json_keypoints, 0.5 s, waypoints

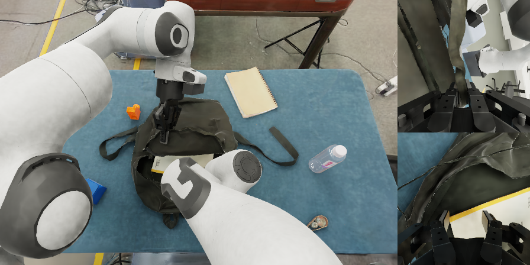R 390 -23 59, 12 28 -95, 38 87 31, 50. L 471 81 238, -77 14 -62, -56 32 77, 8. Camera 216 -19 861, 39 1 -92, 1 -100 -1
{"right": {"points": [375.2, -57.0, 173.4, 376.3, -53.7, 48.5, 403.0, 7.0, 69.8]}, "left": {"points": [564.0, 63.9, 312.9, 463.5, 85.2, 249.3, 479.4, 76.1, 227.5]}}

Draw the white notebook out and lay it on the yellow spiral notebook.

{"right": {"points": [384.9, -65.2, 157.7, 385.2, -62.9, 32.8, 406.2, 0.3, 53.5]}, "left": {"points": [564.9, 57.2, 305.5, 466.2, 79.2, 240.0, 477.2, 72.8, 224.4]}}
